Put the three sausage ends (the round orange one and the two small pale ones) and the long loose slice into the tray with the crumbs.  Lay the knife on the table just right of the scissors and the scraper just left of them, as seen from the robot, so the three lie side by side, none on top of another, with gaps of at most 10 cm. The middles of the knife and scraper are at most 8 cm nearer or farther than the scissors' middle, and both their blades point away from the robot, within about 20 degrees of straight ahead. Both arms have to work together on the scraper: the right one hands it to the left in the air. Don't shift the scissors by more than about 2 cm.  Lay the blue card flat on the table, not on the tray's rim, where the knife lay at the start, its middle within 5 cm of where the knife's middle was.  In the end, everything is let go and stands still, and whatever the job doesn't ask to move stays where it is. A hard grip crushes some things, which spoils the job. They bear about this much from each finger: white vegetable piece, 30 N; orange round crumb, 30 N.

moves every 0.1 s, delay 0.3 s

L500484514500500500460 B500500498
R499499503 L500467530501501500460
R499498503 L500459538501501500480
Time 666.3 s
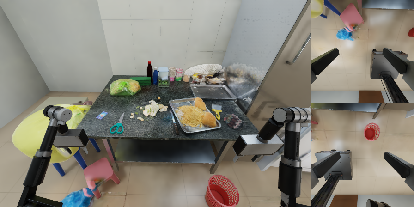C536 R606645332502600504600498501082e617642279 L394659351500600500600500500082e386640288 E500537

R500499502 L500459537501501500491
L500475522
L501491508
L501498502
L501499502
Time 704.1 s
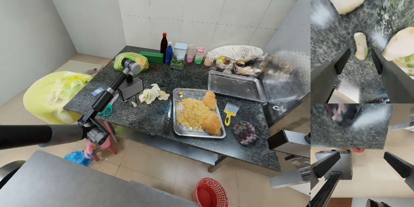C549 R632643297502600503597498474082e628639243 L466662391499600500575501566038e422627325 E516550

L500502500
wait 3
L499501500500500500495
L499500500500500500495
L500500500500500500494
L500501500500500500494
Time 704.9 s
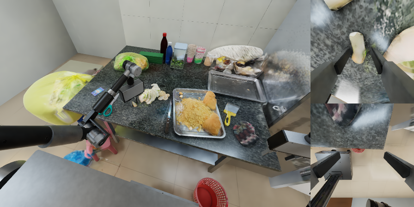C549 R632643297502600503597498474082e628639243 L466666391499600500575501566037e422628324 E516550

L500501500500500500494
L500500500500500500494
L500500500500500500494
L500501500500500500494
L500501500500500500494
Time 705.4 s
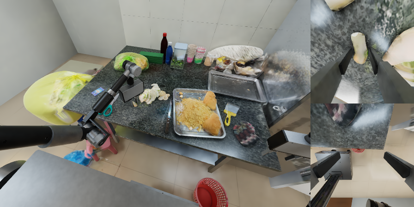C549 R632643297502600503597498474082e628639243 L466666391499600500575501566029e422628324 E516550

L500500500500500500494
L500500500500500500494
L500501500500500500494
L500501500500500500495
L499500500500500500495
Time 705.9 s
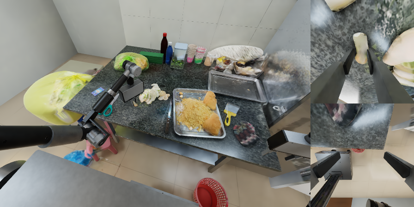C549 R632643297502600503597498474082e628639243 L466666391499600500575501566022e422628324 E516550

L499489500500500500507
L500479500
L515468492500504499500
L529460484500508499500
L539462479500514498500
L542467477500518497500
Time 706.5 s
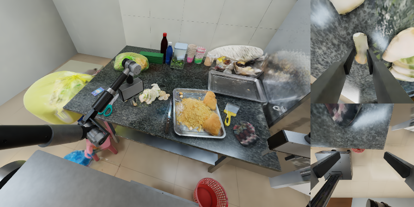C549 R632643297502600503597498474082e628639243 L466661390499600499576502565021e423627325 E516550

L524482487500511498500
L507495497
hold
hold
hold
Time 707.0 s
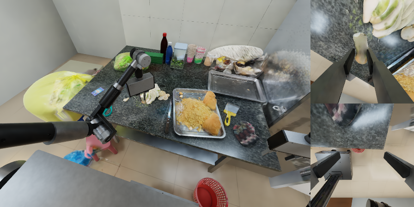C549 R632643297502600503597498474082e628639243 L483646381502600499588499548021e433622327 E516550

L508501498500502500500e502498501
L531503493501508499500e508495502
L557507483502515498500e515492503
L576511470502520497500e521489503
L585515458501522497500e525486503
L583518450501522498500e528484502
L573520446501521499500e527484501
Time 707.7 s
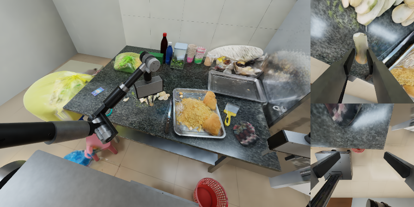C549 R632643297502600503597498474082e628639243 L504649374505600500595495530021e438619328 E516550

L558520449500518500500e524485500
L541517458500514500500e519488499
L523510474500508500500e511493499
L508504491e505497500
L502500499
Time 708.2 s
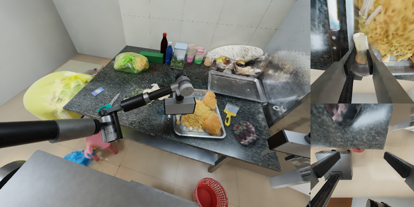C549 R632643297502600503597498474082e628639243 L539659348509600498600491496021e449613329 E516550

hold
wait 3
L500504500e499502499
L500512500e498504498
L500514499e498505497
L499508499e499503498
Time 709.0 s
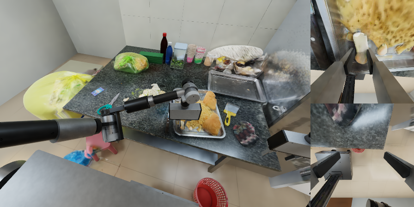C549 R632643297502600503597498474082e628639243 L541660346508600498599492493021e452611328 E516550

hold
hold
hold
hold
L500500500500500500514
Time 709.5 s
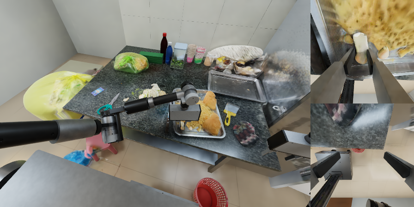C549 R632643297502600503597498474082e628639243 L541663346508600498599491493021e451612328 E516550

L500499500500500500512
hold
hold
L500489500
L500478500
L485468505497502502500
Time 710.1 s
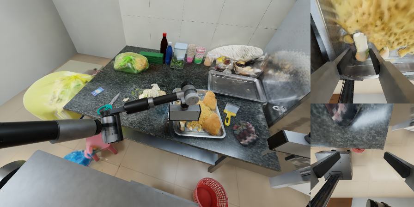C549 R632643297502600503597498474082e628639243 L541663346508600498599491493033e451611329 E516550

L469460510495504504500e491487514
L479475509497502502500e493493509
L496493503
hold
hold
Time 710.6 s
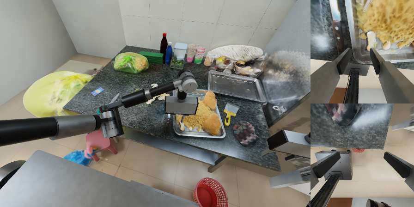C549 R632643297502600503597498474082e628639243 L534650348504600493599495490033e450608331 E516550

hold
L487510504497502503500e494501502
L464528510489507507500e484503506
L459531511487507507500e482503507
L478515507494502503500e490502504
L495503502
hold
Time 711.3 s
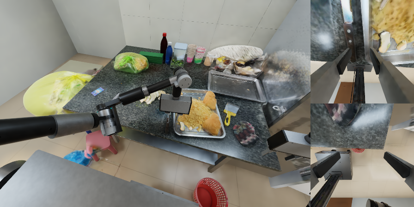C549 R632643297502600503597498474082e628639243 L522658351496598481598501483033e447608333 E516550

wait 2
L500507502e500501499
L500522506e499504498
L499525505e499504497
L499512502e500502498
L499503501
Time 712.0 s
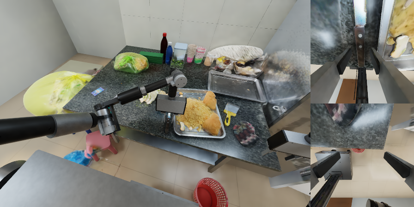C549 R632643297502600503597498474082e628639243 L521661352496598480598500482033e444609334 E516550

hold
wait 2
L500500500500501500467
L500499500500501500467
L501500500500500500484
L500500500500500500484
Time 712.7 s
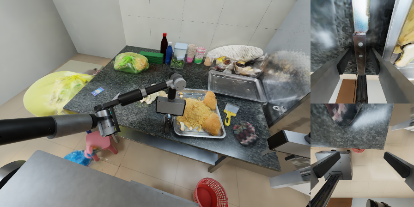C549 R632643297502600503597498474082e628639243 L521665354496598480598501483026e444610334 E516550

L500500500500500500484
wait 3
L498485500
L496471500
L482463505500504500490
L467460510501508500490
L458463513501513499490
L455467513500517499490
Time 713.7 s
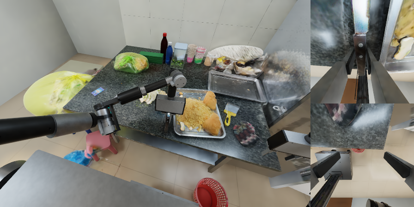C549 R632643297502600503597498474082e628639243 L517656353494598479598502479017e441608336 E516550

L454469513500515500490
L454469513501513500490
L473482508501507500490
L493495504
L500500500
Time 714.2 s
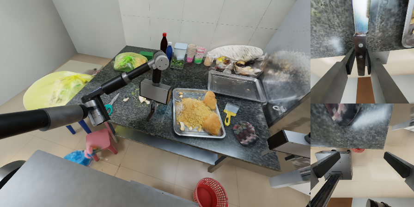C549 R632643297502600503597498474082e628639243 L494639359489598482589501454017e429604343 E516550

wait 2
L488509505e489506499
L456529516498499499490e459520494
L419550525498498499490e427532486
L396556525e411532477
L397547517501499502490e417523474
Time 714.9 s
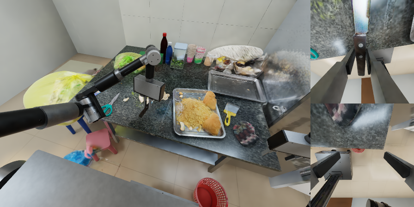C549 R632643297502600503597498474082e628639243 L485642363491598482588500452017e417605342 E516550

L427529509e444512480
L470512502e477504491
L493503499
hold
hold
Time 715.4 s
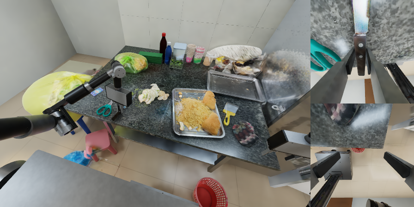C549 R631643298502600503597498475082e628639243 L445661371489598482589501454017e387615334 E516550

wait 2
L499505501e499501499
L497514501e497503497
L496515500e497504496
L497508500e498502498
hold
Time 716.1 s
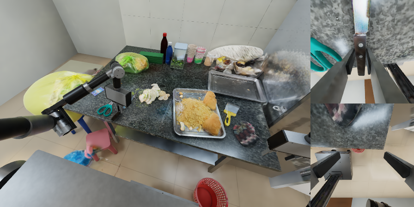C549 R632643297502600503597498474082e628639243 L445663372490598482589500454017e385616334 E516550

hold
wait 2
L500500500500501500540
L500499500500501500540
L500487500500500500535
L500474500500500500512
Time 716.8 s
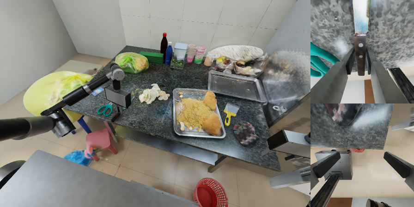C549 R632643297502600503597498474082e628639243 L444665372490598482589500454033e384616333 E516550

L489464513503503498500
L477460525505505496500
L469462533509508495500
L467467535512511493500
L479481520507506496500
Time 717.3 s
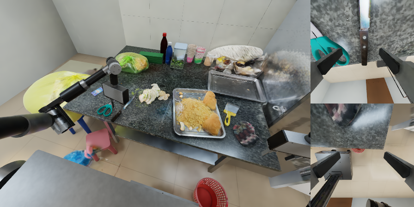C549 R632643297502600503597498474082e628639243 L440653376492599485587500450068e381612335 E516550

L493494505
hold
hold
L498502505e499499500
L491508518500501499500e497496501
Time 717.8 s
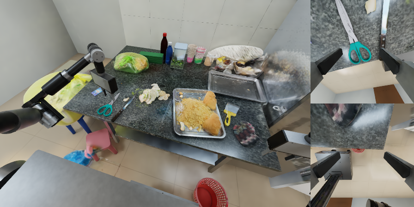C549 R632643297502600503597498474082e628639243 L431644386497600496582500442068e372605336 E516550

L481515533e495493502
L469521545500500499500e494490503
L459524552501501498500e493488503
L449525552502501499500e492487503
L443523547e492487503
L444520538502500500500e493489503
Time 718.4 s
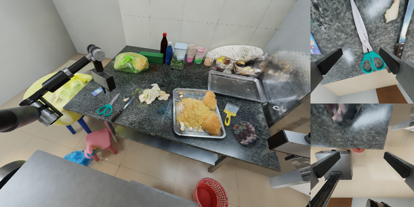C549 R632643297502600503597498474082e628639243 L420653403500600496580498439068e370602337 E516550

L453516527e494492501
L470509515501500501500e496495501
L489503506e498498500
L498500501
hold
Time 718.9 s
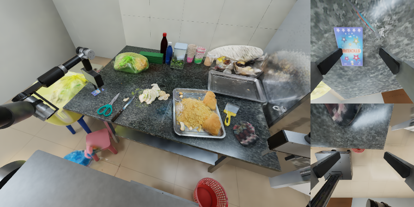C549 R632643297502600503597498474082e628639243 L395663421499600499579500439068e367597338 E516550

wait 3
L499504501e501501500
L497512503500499500500e503503500
L496514503e503503500
L498508502e501501500
L499502501
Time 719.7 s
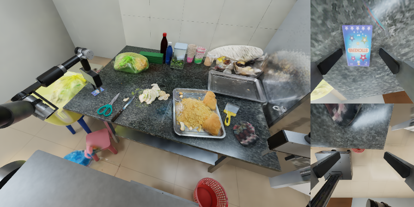C549 R632643297502600503597498474082e628639243 L394665423499600500580501439068e367596338 E516550

hold
hold
hold
L500500500500500500476
L500500500500500500476
L501499500500500500491
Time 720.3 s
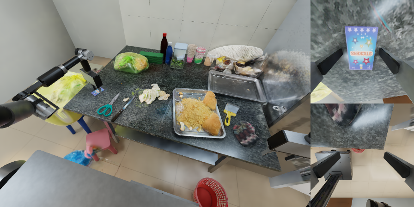C549 R632643297502600503597498474082e628639243 L393666424500600500580500440068e367596339 E516550

L500500499500500500495
L500500499500500500495
L500500500500500500495
L500500500500500500505
hold
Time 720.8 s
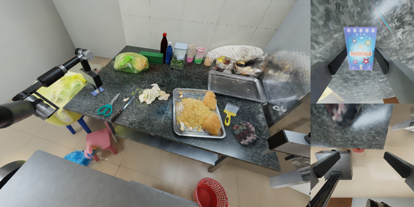C549 R632643297502600503597498474082e628639243 L393666424500600501580501440050e367596339 E516550

L500490500
L500479500
L515468494500495500500
L531460488501491500500
L541462485501488499500
L544466483501484499500
L545468482500489500500
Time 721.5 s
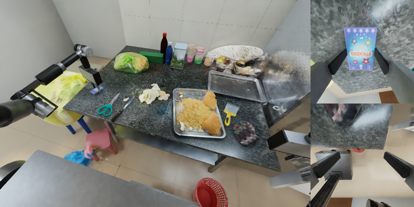C549 R632643297502600503597498474082e628639243 L399655420498600500584501446049e368595340 E516550

L545469482500497500500
L545468483
L546468482
L546468482
L546468482
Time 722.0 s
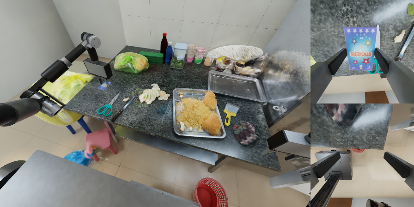C549 R632643297502600503597498474082e628639243 L421638410499600500592501460049e376595343 E516550

L527481490
L508493498
hold
hold
hold
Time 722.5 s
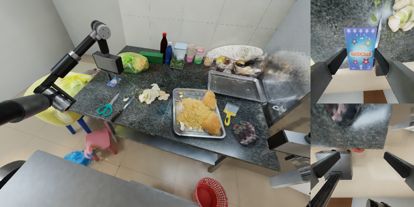C549 R632643297502600503597498474082e628639243 L439626404500600501591501459049e386593347 E516550

L511507498e506503501
L542524492499499500500e524509502
L580544481497500500500e548514503
L609556466497501501500e567518501
L623559451e577518495
L623553440e579515489
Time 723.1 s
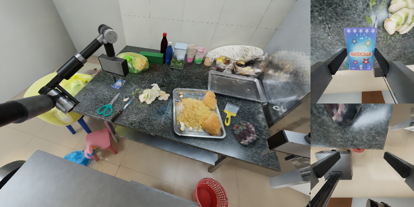C549 R631643297502600503597498475082e628639243 L455635401500600500592500461049e397596347 E516550

L611543436501502500500e573511485
L587529444502502499500e558506485
L553516463502502499500e536503489
L519506485e514501495
L503501497
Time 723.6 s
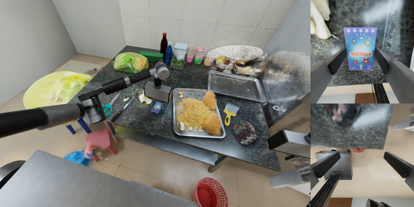C549 R632643297502600503597498474082e628639243 L514660372500600500591500459050e429603343 E516550

hold
hold
hold
L500504500e501501499
L500511500e501503498
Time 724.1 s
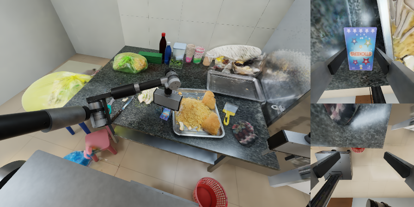C549 R632643297502600503597498474082e628639243 L519662368500600501591501459050e435604341 E516550

L500512500e501504498
L499506500e501502499
hold
hold
hold
hold
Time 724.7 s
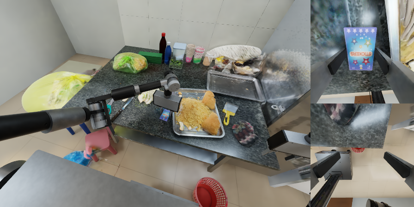C549 R632643297502600503597498474082e628639243 L519665369500600501592500460050e435605340 E516550

L500500500500500500514
L500500500500500500511
L500486500e508506493
L500472500e511503494
L503469481501507496500
L500470466504515494500
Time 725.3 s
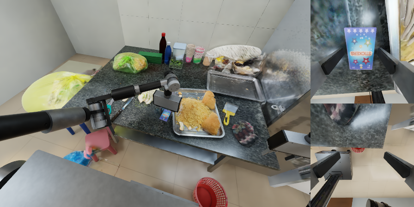C549 R632643297502600503597498474082e628639243 L518665369499600501591501460061e435605340 E516550

L498471460505517494500
L497472459505516494500e493520488
L497472460506516494500e499522485
L499472458505517494500
L499471459506517494500
